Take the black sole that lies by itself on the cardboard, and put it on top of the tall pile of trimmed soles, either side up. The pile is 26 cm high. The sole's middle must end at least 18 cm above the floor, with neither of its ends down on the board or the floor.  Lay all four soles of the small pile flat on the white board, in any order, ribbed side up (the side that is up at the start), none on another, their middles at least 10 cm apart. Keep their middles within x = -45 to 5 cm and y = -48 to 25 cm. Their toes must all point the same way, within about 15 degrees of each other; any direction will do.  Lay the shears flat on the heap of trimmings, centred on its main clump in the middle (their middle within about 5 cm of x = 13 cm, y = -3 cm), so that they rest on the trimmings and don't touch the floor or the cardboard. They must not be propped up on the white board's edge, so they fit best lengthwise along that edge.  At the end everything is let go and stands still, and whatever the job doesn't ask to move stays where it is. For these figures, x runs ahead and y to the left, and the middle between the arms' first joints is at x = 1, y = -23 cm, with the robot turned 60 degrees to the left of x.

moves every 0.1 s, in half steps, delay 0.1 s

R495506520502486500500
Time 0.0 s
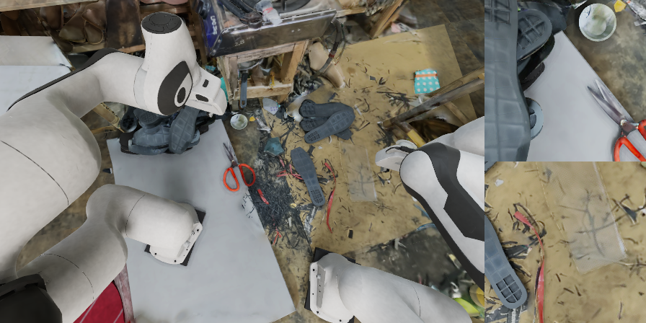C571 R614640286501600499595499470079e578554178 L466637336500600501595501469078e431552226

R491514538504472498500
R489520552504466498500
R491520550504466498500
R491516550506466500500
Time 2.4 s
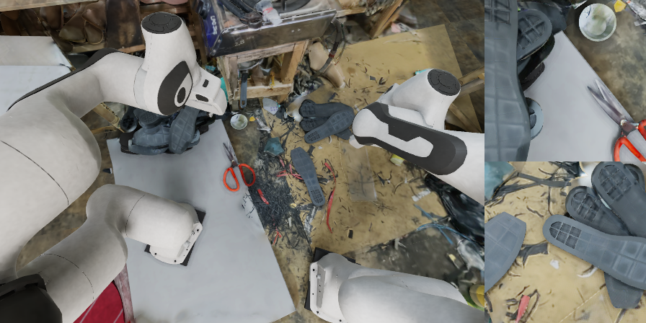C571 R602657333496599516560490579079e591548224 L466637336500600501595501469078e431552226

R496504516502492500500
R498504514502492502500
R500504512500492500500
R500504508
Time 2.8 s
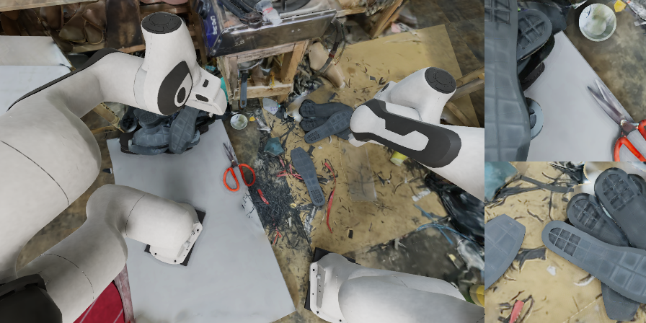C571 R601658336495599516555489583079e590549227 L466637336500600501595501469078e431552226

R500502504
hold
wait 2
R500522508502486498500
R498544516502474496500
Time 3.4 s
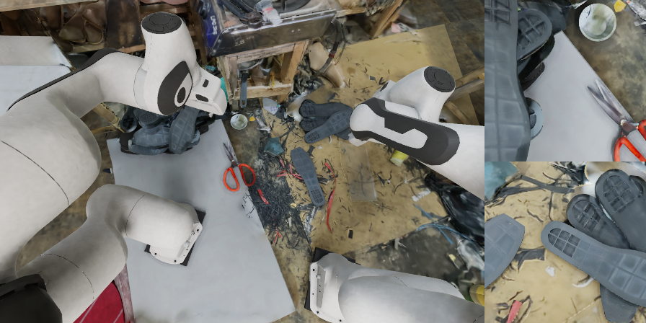C571 R601659336495599516552489585079e590549229 L466637336500600501595501469078e431552226

R499560524504468496500
R499556524504466496500
R499550522504466498500
R497552522504466498500
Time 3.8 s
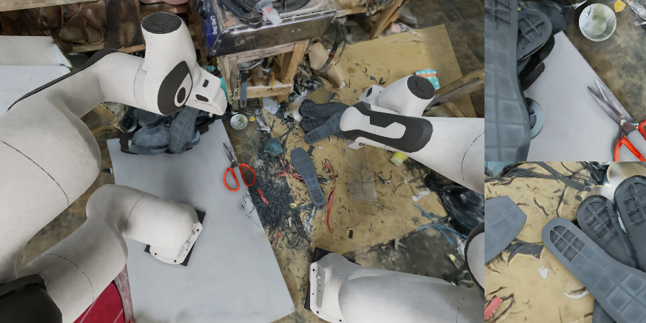C571 R601670340495598517529485594079e590552239 L466637336500600501595501469078e431552226

R499554524504466496500
R499556524504466496500
R499554522504466496500
R499554522504466496500
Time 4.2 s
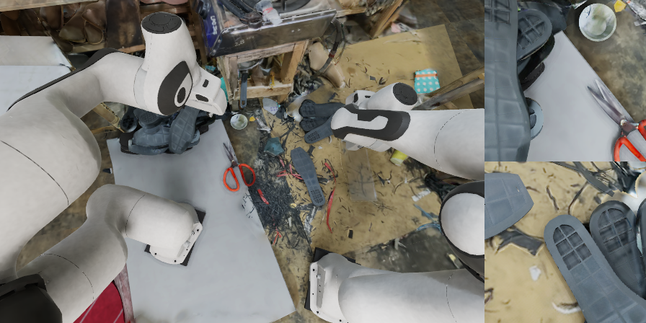C571 R601682345493598517503483598079e590557250 L466637336500600501595501469078e431552226

R499554522504466496500
R497554524504466498500
R499550524504468498500
R499548524504468496500
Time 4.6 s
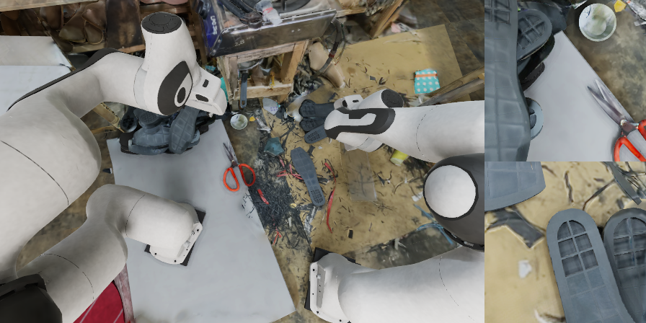C571 R600693349492598518477481595079e593564260 L466637336500600501595501469078e431552226

R497544524504470496500
R497540524504478498500
R501530520502484498500
R502522518502492498500
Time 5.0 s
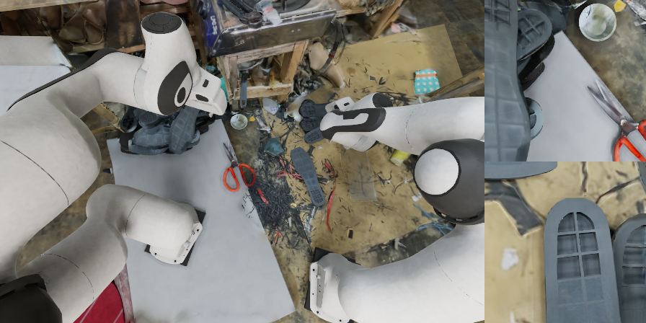C571 R600703354491598518457480588079e596571267 L466637336500600501595501469078e431552226

R498516516
R498514514
R500512510
R500510510
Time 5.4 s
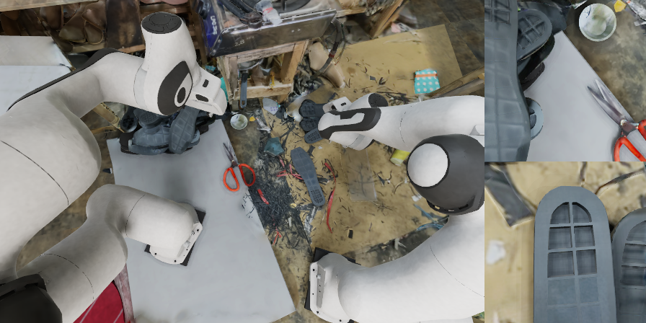C571 R600706356491598518456479588079e597574270 L466637336500600501595501469078e431552226

R500512510
R500512512
R500510510
R502504506
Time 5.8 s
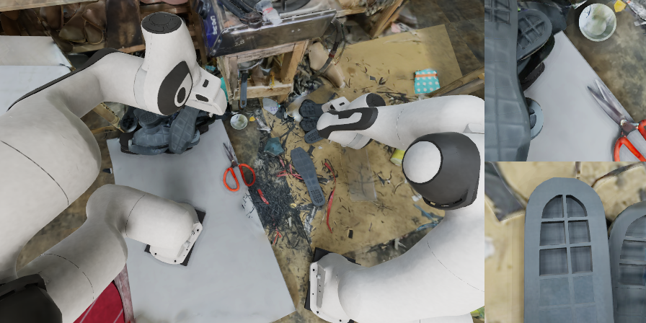C571 R600709358491598519456479588079e597576272 L466637336500600501595501469078e431552226

hold
hold
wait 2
R498520504498498500500
R496540510
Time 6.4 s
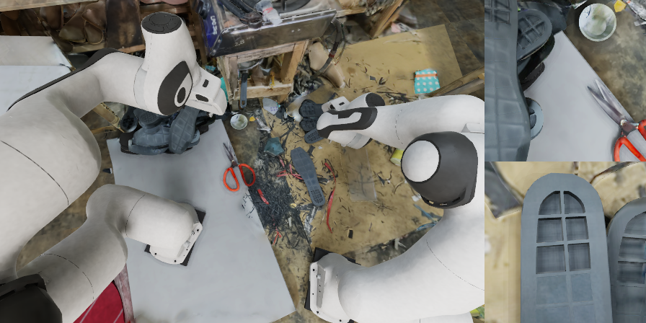C571 R600709359491598518456480588079e597578273 L466637336500600501595501469078e431552226

R496548512
R498540512
R498522506
R498516506
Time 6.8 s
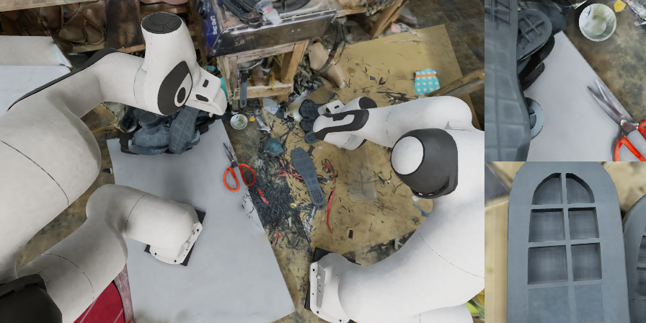C571 R599718360491598517456480587079e598584277 L466637336500600501595501469078e431552226

R498516504
R498518504
R498512504
hold
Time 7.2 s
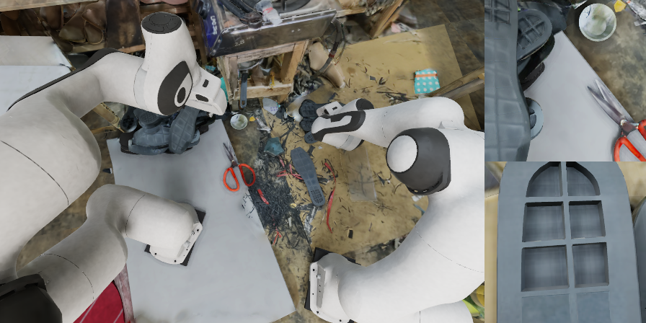C571 R599721361491598517456480587079e598586279 L466637336500600501595501469078e431552226

R498496502500500500494
R500498498500500500494
R500498498500500500489
R500498498500500500489
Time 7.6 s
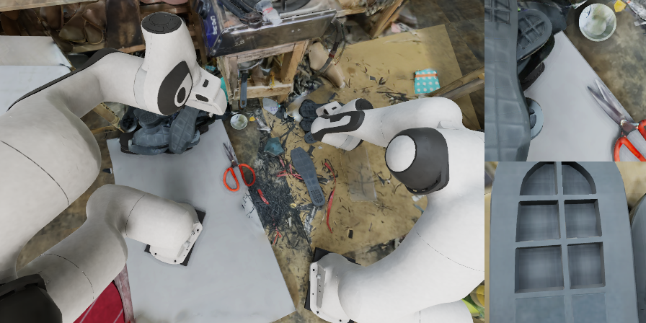C571 R599721361491598518456480587067e598587279 L466637336500600501595501469078e431552226

R500498500500500500489
R500498500500500500489
R500500500500500500494
R500500500500498500494
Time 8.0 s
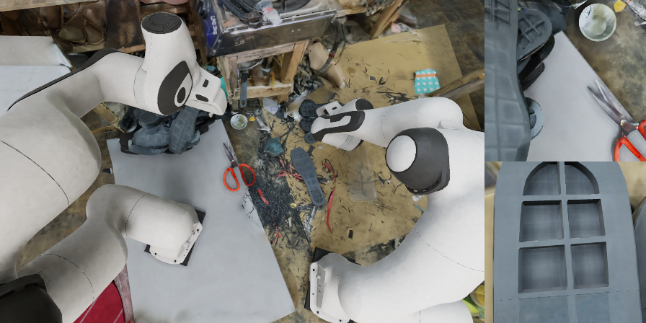C571 R599721361491598518456480587063e598586279 L466637336500600501595501469078e431552226

R498476500500498500494
R498450498500500500504
R490426488
R485422480
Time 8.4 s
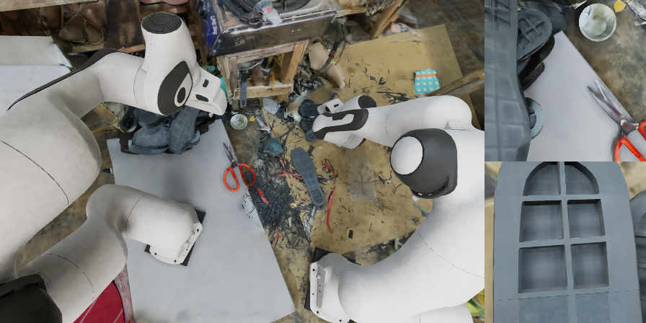C571 R598714361491598518455480587063e597582276 L466637336500600501595501469078e431552226

R477422467
R473416463
R475428465
R479442473
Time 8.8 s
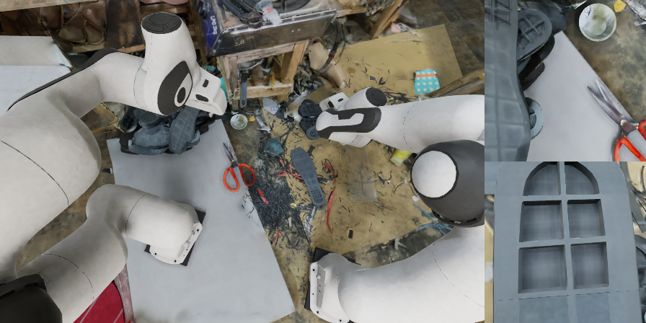C571 R593695354491598518455480587064e594568265 L466637336500600501595501469078e431552226

R490476488
R500494496
R502504502
hold
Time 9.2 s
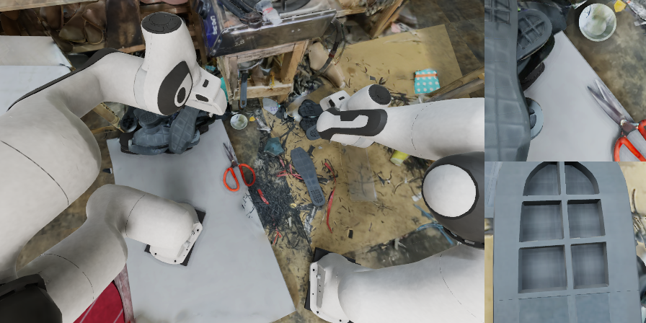C571 R592692352491598517455480587064e593564260 L466637336500600501595501469078e431552226

hold
hold
hold
hold
hold
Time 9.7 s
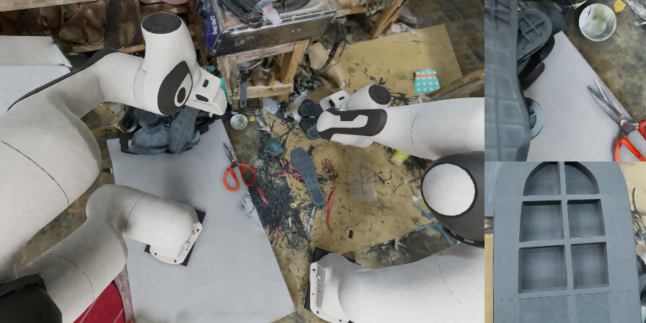C571 R592692352491598518455480587064e593564260 L466637336500600501595501469078e431552226

hold
R478500481500506502500
R457500461498512502500
R441498446498514502500
R445494448500514502500
R455498453500514502500
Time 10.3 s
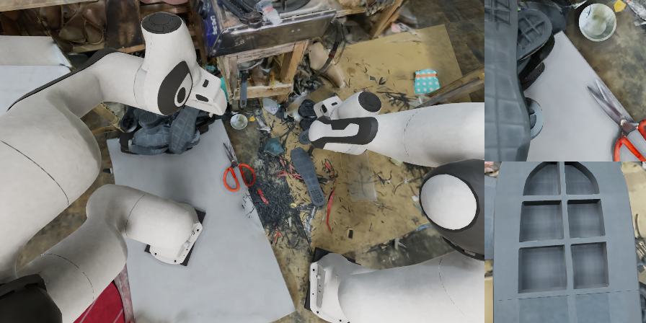C571 R581692344491598517464481591064e589562257 L466637336500600501595501469078e431552226

R455500451500514502500
R449498451498516500500
R449496453498516500500
R449496453500514502500
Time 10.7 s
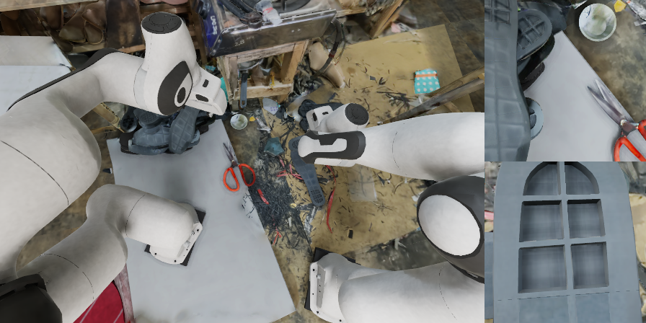C571 R570692334492598517475482595064e584559252 L466637336500600501595501469078e431552226

R453498453500514502500
R455498451498514502500
R449496453498514502500
R449496453500516502500
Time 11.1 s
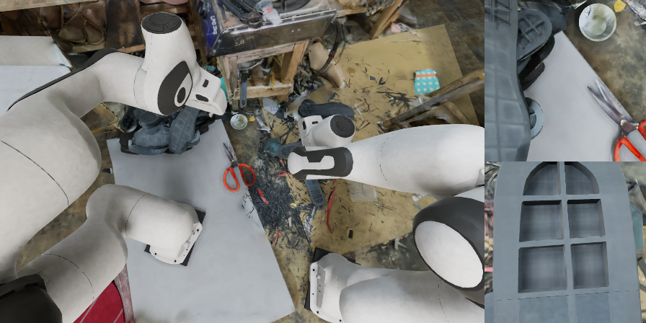C571 R561692326492598517484482597064e580557248 L466637336500600501595501469078e431552226

R453498451500514500500
R453500451500514500500 L516510496
R455498451500516502500 L534518495
R455498451500514502500 L544524493
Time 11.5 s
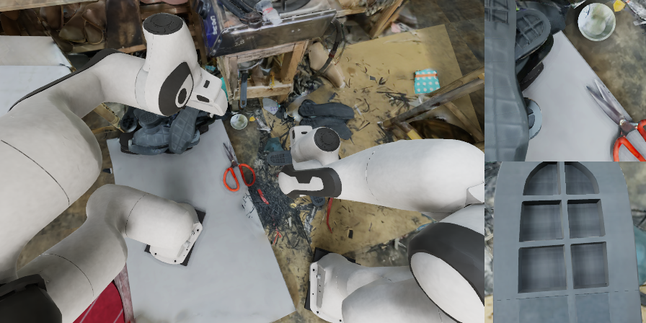C571 R550692316493598517495482598064e575555243 L467638336500600501595501469078e431551227

R457498449498514500500 L550528493
R455496449498514500500 L556532492
R457498449498514502500 L562536490
R459498447500516502500 L560536492
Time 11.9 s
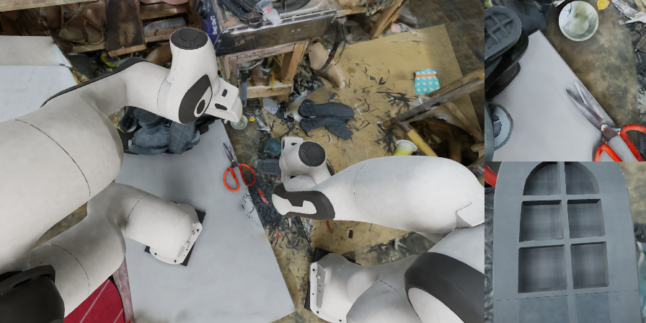C571 R540692306494598517505484599064e571554238 L478644334499600501595501468078e433549232

R459498447500516502500 L558534492
R457498445500514502500 L558532492
R459498445498514502500 L560532492
R463498445498516502500 L560532492
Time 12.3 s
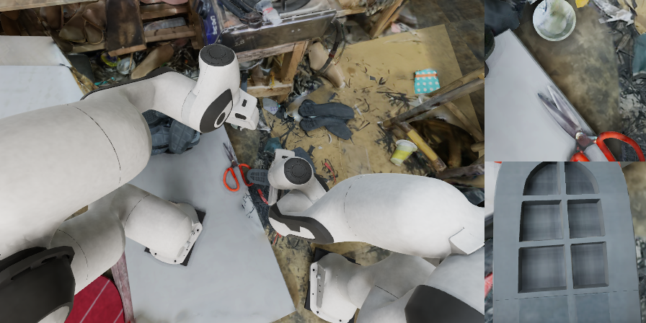C571 R529692293494598517517484597064e568553232 L492652332499600501595501468078e437547240

R462498443498514502500 L560534490
R464498443498514502500 L560534488
R466498443498516502500 L558534488
R466498443500514500500 L558534488
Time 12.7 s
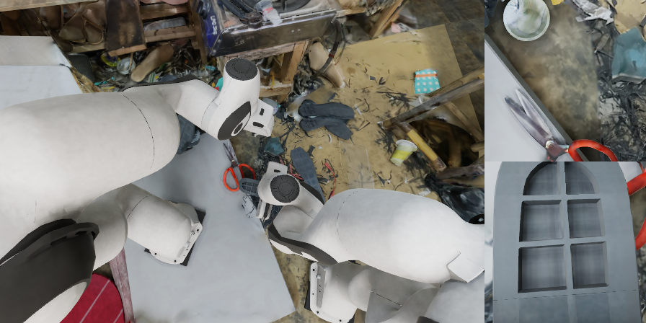C571 R522692283494598516527486595064e567552229 L502658329499600501595501468078e442546248

R466498441500514500500 L558534488
R468500441498516502500 L558536488
R468498443498516502500 L556536488
R470498441498514502500 L556536488500494500500
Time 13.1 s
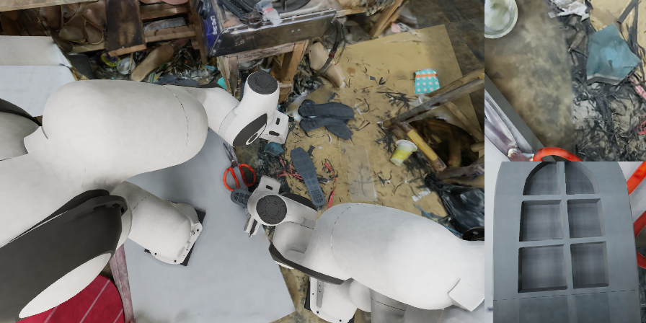C571 R513693269495599516539487591064e566551224 L516667326500600501595501469078e449546258

R468498439498514502500 L556534486500490500500
R472500439498516502500 L556534484500490500500
R472500437498516500500 L556536484500488500500
R472498437498514500500 L556538484500484500500
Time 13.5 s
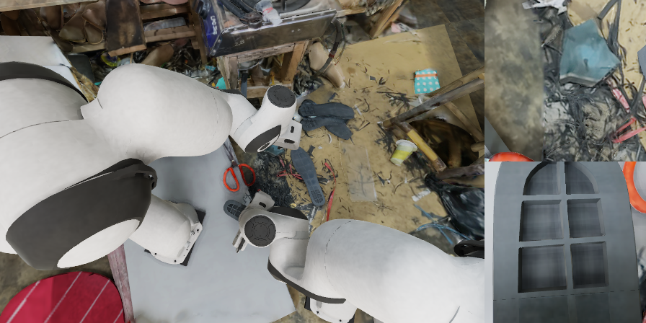C571 R506693256495599516549489587064e565551221 L527674322500600501597500477078e456548268

R470498439500514500500 L555538481500484500500
R474498439500514502500 L555538479500484500500
R474500437498514502500 L553536479500482500500
R476500439498514502500 L553538479500482500500
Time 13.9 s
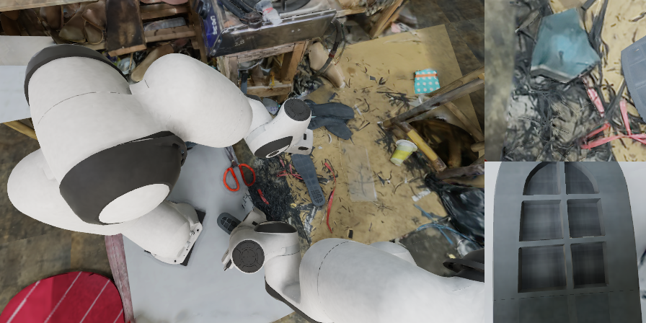C571 R501693245495599516556490582064e564551218 L537681318500600500599500488078e462551276

R474500437498516500500 L551538477500482500500
R472500435500516500500 L551540475502482500500
R474500437498514500500 L551538475502482500500
R474502439498514500500 L551540475500482500500
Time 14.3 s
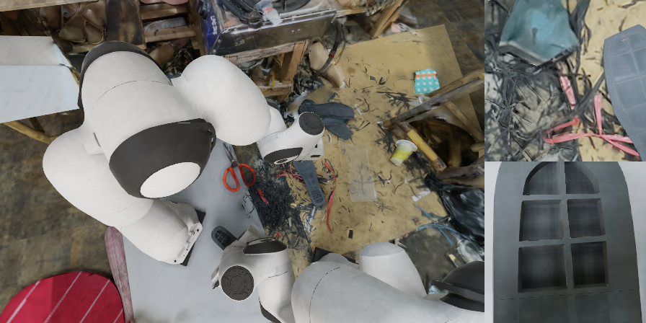C571 R495692231495599515565492575064e562551214 L547689312500600500600500502078e471556283

R474502439498516500500 L551540477500480500500
R472502437500514502500 L549540475500480500500
R472502437500514502500 L551540473500482500500
R472502439498516500500 L551538475500480498500
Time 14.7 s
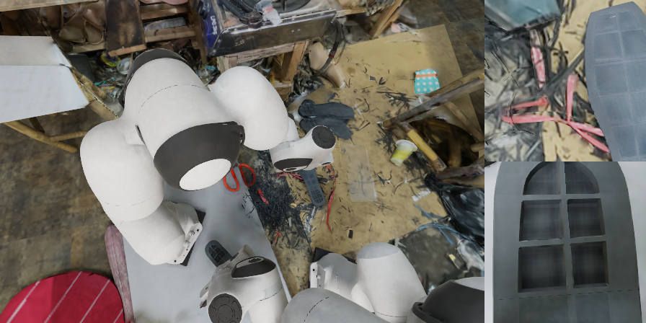C571 R488693216495599514574494567064e559552209 L558698306500600499598500518078e482563286

R468500441498516500500 L551538479502480498500
R462500443498518500500 L553538479502488500500
R459502447500520502500 L557536480
R457504449498520502500 L557536482500496500500
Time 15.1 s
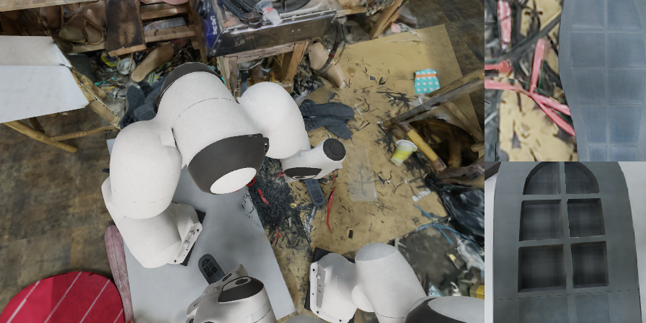C571 R482693205496599514581495559064e555554205 L568704301501600500596499527078e490569287

R451504453498516500500 L548532485
R447502461498516500500 L542528487
R443500464500516500500 L538522489
R441502474500514500500 L522514495
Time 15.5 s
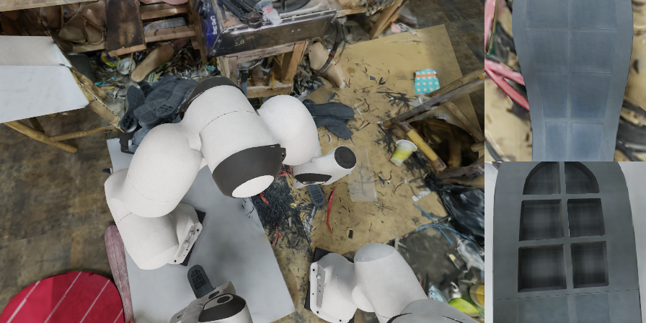C571 R471693196496599513588497548064e549557200 L578711298501600500596499528078e497576287

R434504484498514500500 L506506500
R430504492498514502500 L498500506
R434504494498516500500
R434504494498516500500
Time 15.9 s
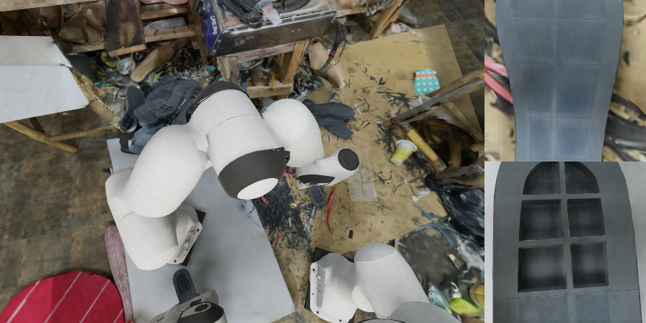C571 R457694193496599513592499538064e542563198 L579712297501600500596499529078e499578286

R432504500498516500500
R432510502498512500500
R434516498498508500500
R434516496498506500500
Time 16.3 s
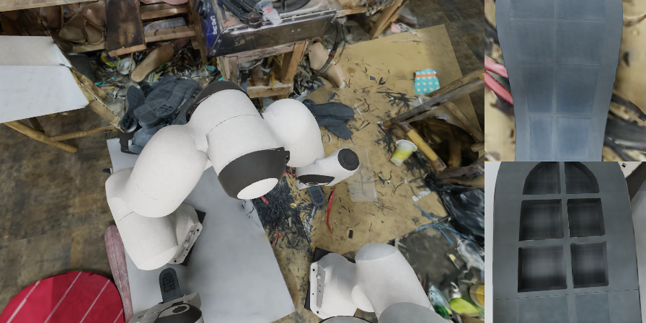C571 R443695193496599512596500529064e534569196 L579712297501600500596499528078e499578286

R442522498
R452524499
R462524499
R480512499
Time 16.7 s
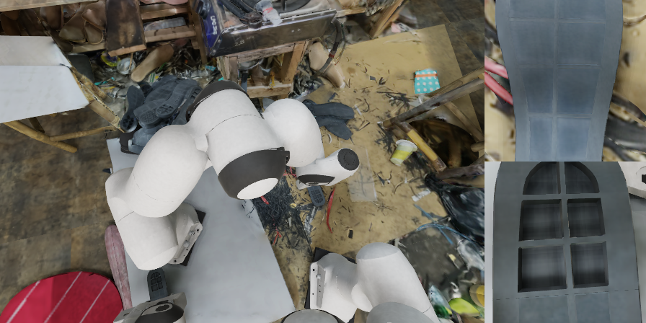C571 R431701192496599512596501527064e526578196 L579712297501600500596499528078e499578286

R490512500
R494516500
R490522500
R492512500
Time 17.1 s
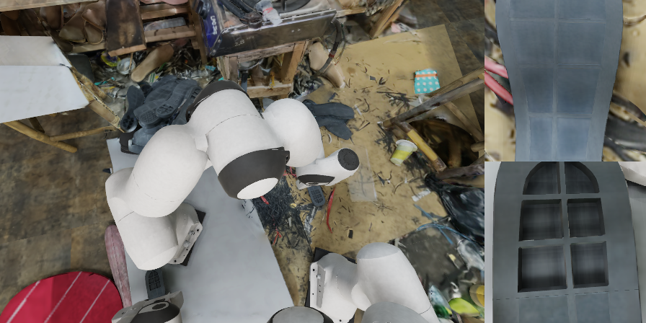C571 R429704192496599512596500527064e523581195 L579712297501600500596499528078e499578287

R498506500
R500508500
R502512500
R500514498
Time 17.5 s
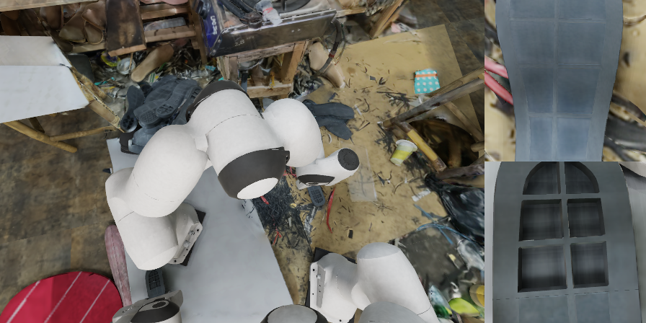C571 R429706192496599512596500527064e522583195 L579712297501600500596499528078e499578287

R500512498
R500510500
R500506500500500500516
R500502500500500500516
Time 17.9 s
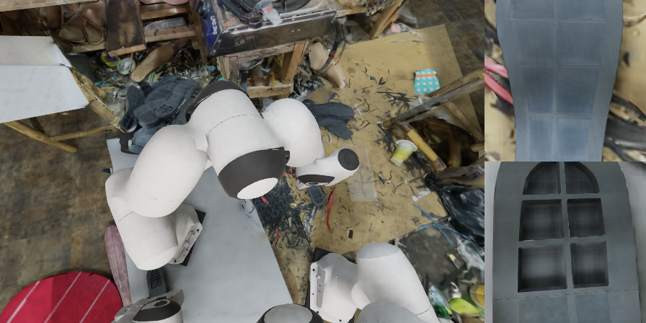C571 R429708192496599512596500527066e521584195 L579712297501600500596499528078e499578287

R500500500500500500512
hold
hold
hold
